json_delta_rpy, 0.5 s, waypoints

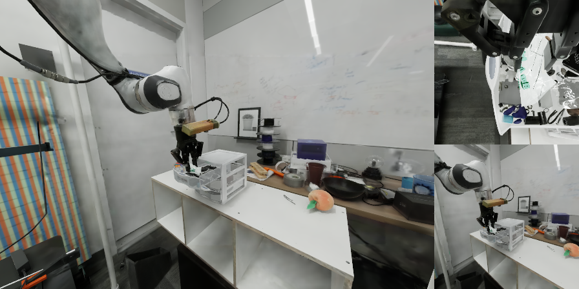R 550 2 166, 11 -1 -99, 99 -2 11, 31. Camera 214 -407 351, 76 63 -19, 63 -77 -3

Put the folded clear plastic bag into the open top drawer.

{"arm": {"position": {"x": 11.3, "y": -0.4, "z": -21.9}, "rotation": {"roll": 0.2, "pitch": -1.4, "yaw": -0.4}, "grip": 0.00}}
